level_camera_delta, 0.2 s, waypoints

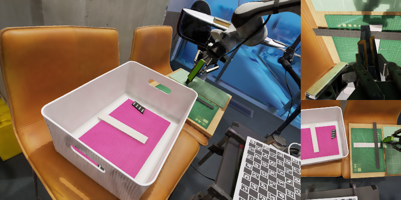R 323 306 716, -50 81 -30, 72 19 -67, 32. Camera 440, 17 60 79, 96 -27 0

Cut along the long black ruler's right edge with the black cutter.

R487497490496492509468
